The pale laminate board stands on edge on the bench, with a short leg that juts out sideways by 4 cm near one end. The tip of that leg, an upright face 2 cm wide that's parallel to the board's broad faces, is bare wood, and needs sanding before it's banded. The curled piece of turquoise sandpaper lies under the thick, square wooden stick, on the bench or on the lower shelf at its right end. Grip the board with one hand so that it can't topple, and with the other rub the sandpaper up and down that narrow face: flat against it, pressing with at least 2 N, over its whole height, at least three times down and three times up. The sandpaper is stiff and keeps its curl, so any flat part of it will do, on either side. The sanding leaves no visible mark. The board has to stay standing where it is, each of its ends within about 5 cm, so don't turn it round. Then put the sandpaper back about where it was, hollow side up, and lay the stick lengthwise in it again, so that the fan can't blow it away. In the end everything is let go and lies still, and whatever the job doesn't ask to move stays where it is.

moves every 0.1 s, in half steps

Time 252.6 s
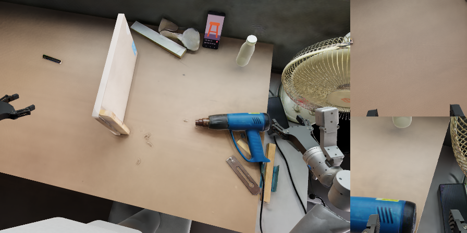C572 R582668302487556582599500515072e543653187 L360674324542559569585500447072e350650203

R507514486496506500476
R517528473492514500476
R530552449486524501485
R539566430482532501500
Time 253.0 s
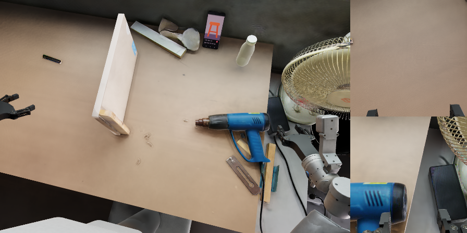C572 R586675295497562578600501503049e540655183 L360674324542559569585500447072e350650203

R542582416478536501500
R540586410476534501500
R534590406474528503500e472502461
R528590405474524505500
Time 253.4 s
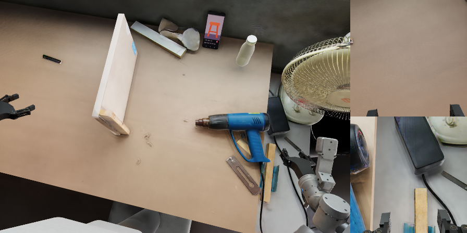C572 R594693277513575565598500480049e533656175 L360674324542559569585500447072e350650203

R519594401472516505500
R511596399472508505500
R508590404474504505500
R506584410476502505500
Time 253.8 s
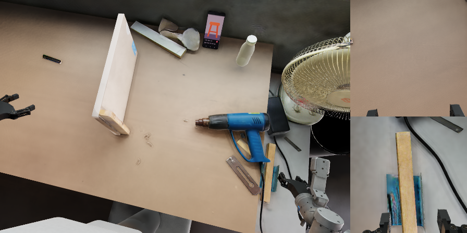C572 R596711258513586550597500474049e531654169 L360674324542559569585500447072e350650203

R503564432480500505500
R500548448484500505500
R501524474492500502500
R500510490
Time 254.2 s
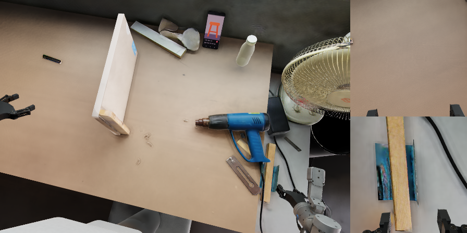C572 R597719249511590542597500474049e532653166 L360674324542559569585500447072e350650203

hold
hold
R498522492494498504500
R495544486488498511500
R493578476479496519500
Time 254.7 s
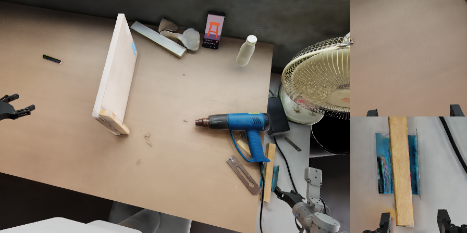C572 R596726247506593536597504475049e535652169 L360674324542559569585500447072e350650203

R491604470471496525500
R483620475469496517500
R477622487470496507500
R476602501480498497500
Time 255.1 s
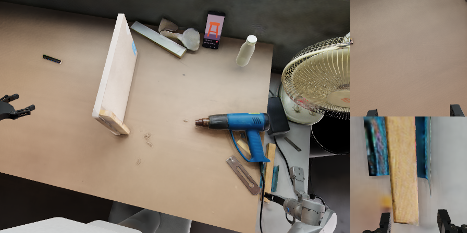C572 R593749241497599516597507476049e541653180 L360674324542559569585500447072e350650203

R480578511489500488500
R484556509496500490500
R488540507498500494500
R496520504
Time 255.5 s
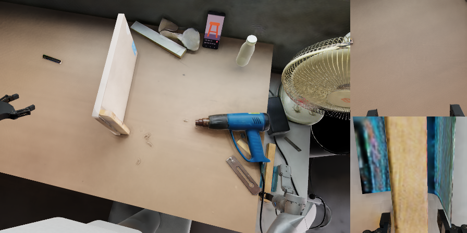C572 R591760242503599512597500476049e538656186 L360674324542559569585500447072e350650203

R496508504
hold
hold
hold
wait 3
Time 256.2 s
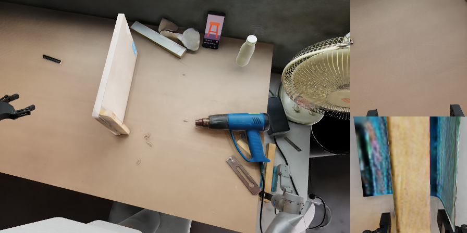C572 R591760243503599512597500476049e537657187 L360674324542559569585500447072e350650203

R498500500500500500460
R498500500500500500460
R500500500500500500465
R500500500500500500470
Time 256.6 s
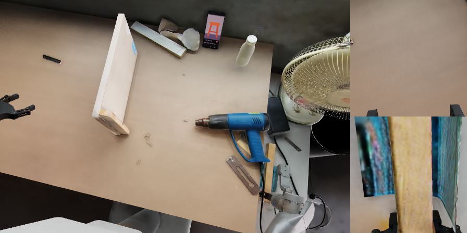C572 R591760243503599512597500476032e537657186 L360674324542559569585500447072e350650203

R500500498500500500469
R500500498500500500469
R500484500502500504490
R500470500504500508490
R508446500508502510490
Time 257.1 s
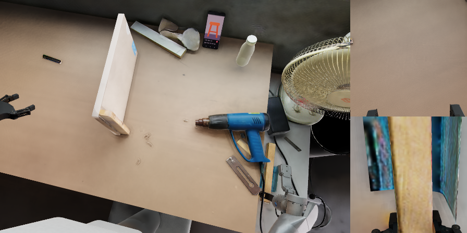C572 R590757243499599514597505476032e539655184 L360674324542559569585500447072e350650203

R510432500511502514490
R514430497509500514490
R514436497509500512490
R510462500506500506490
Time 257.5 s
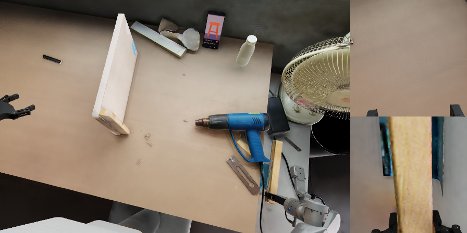C572 R591744243490597520596515477032e543652179 L360674324542559569585500447072e350650203

R506486500
hold
R502496502
hold
R502498502
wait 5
R515498487498500496490
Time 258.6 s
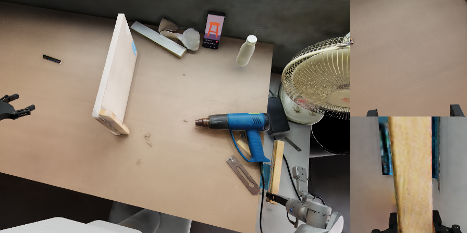C572 R592743242490597521596515477032e544651178 L360674324542559569585500447072e350650203

R531498475498498494490
R554502445495496488490
R571504425493496486490
R557514395491496486490
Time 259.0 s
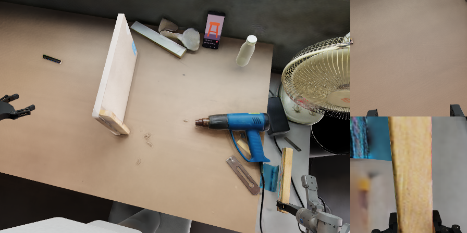C572 R602743232496598519598507480032e546648174 L360674324542559569585500447072e350650203

R540522378491496488490
R514534365492496494490
R502536364492496496490
R494542382492496496490
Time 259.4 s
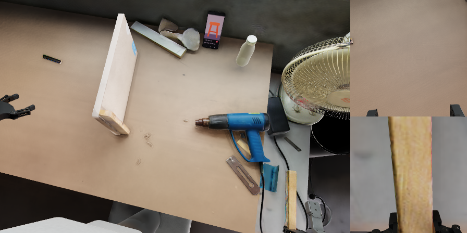C572 R606749207501599515599501484032e544645166 L360674324542559569585500447072e350650203

R495546402492498496490
R495546440
R496544466
R496536490
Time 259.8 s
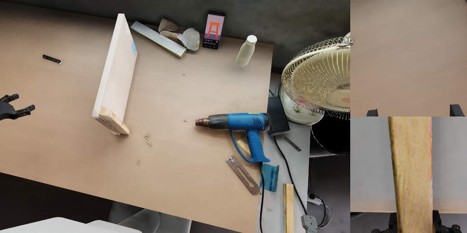C572 R606758197502599512599500484032e543646166 L360674324542559569585500447072e350650203

R496530498
R496516500
R498506500
R498504498
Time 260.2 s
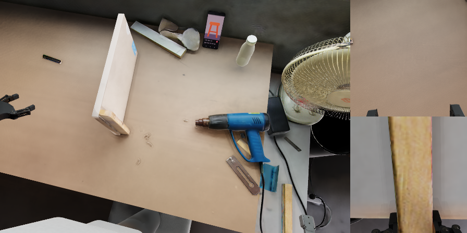C572 R606760197502599512599500484032e543647168 L360674324542559569585500447072e350650203

R498504498
R498502496
R498502498
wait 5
R500500498500498500514
R500500498500498500513
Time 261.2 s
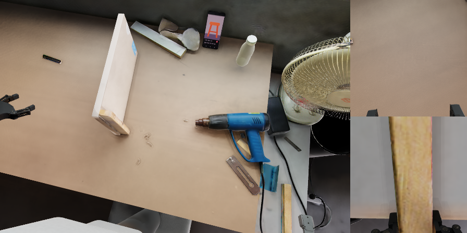C572 R606760197502599512599500485037e543647168 L360674324542559569585500447072e350650203

R500500498500500500511
hold
hold
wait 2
R500480502
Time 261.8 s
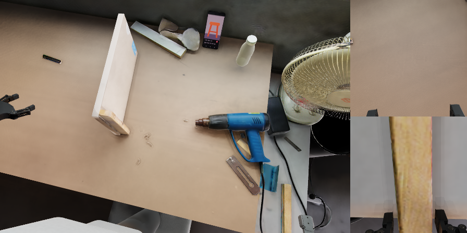C572 R606760196502599512599500484044e543647167 L360674324542559569585500447072e350650203

R500462504
R501436522
R498420538
R498446582506500500500
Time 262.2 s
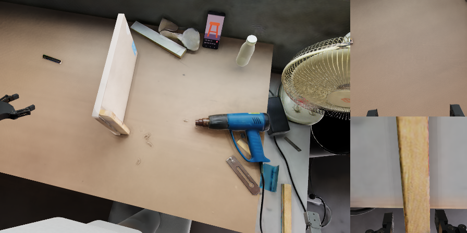C572 R605748202502599512599500484044e542644162 L360674324542559569585500447072e350650203

R495480614506504498500
R490494635508504500500
R489498641508504500500
R488500637506506498500
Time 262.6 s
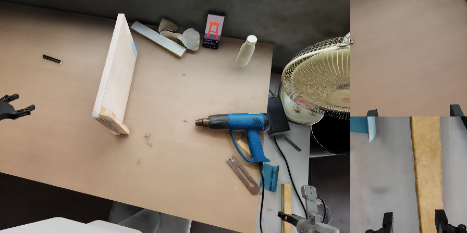C572 R604746227504599515598500479044e544649172 L360674324542559569585500447072e350650203

R486500639508506500500
R488498629508504500500
R492498619506504500500
R490500593504504500500
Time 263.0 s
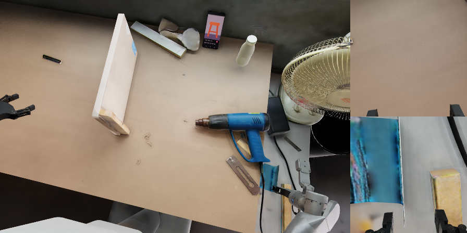C572 R602747250505598519597500476044e544653187 L360674324542559569585500447072e350650203

R493498574
R496500538
R497498516
hold
